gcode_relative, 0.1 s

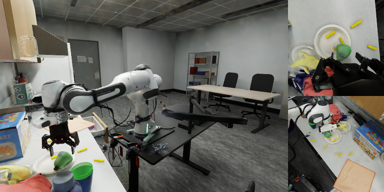R 654 142 199, -2 -2 -100, -83 56 0, 88. Camera 811 850 612, -68 -70 -21, -71 70 0

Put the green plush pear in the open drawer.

G91 G1 X0.0 Y0.0 Z-4.0 A0.0 B0.0 C0.0 S88.1
